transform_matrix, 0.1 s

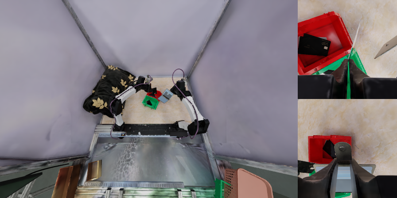R 346 -240 248, 78 3 -62, -36 -80 -49, 20. L 370 -30 199, 30 -76 -57, -71 -58 40, 2. Camera -165 -26 972, 49 3 -87, 0 -100 -4
right matrix: 0.515 -0.356 0.780 0.346 -0.602 -0.798 0.033 -0.240 0.611 -0.487 -0.625 0.248; gripper: 0.020
left matrix: 0.638 -0.708 0.301 0.370 -0.285 -0.581 -0.763 -0.030 0.715 0.401 -0.572 0.199; gripper: 0.002

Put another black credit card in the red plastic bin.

right matrix: 0.515 -0.355 0.780 0.346 -0.602 -0.798 0.033 -0.240 0.611 -0.487 -0.625 0.248; gripper: 0.000
left matrix: 0.635 -0.737 0.230 0.400 -0.443 -0.592 -0.673 -0.025 0.633 0.326 -0.702 0.166; gripper: 0.000
